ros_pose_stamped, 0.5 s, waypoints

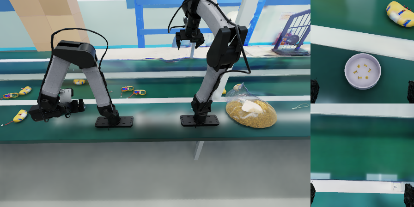R 275 -177 311, 46 -1 -89, 1 -100 2, 94. L 85 467 64, 83 14 -55, 17 -99 0, 94. Camera -525 2 587, 76 1 -65, -1 -100 -2
right_pose: {position: {x: 0.2748, y: -0.1765, z: 0.3111}, orientation: {x: 0.972, y: 0.007, z: 0.234, w: 0.007}}
right_gripper: {position: 0.0940}
left_pose: {position: {x: 0.0853, y: 0.4671, z: 0.0638}, orientation: {x: -0.876, y: -0.075, z: -0.475, w: 0.041}}
left_gripper: {position: 0.0940}

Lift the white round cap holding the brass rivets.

left_pose: {position: {x: 0.1222, y: 0.4736, z: 0.0166}, orientation: {x: -0.877, y: -0.075, z: -0.472, w: 0.040}}
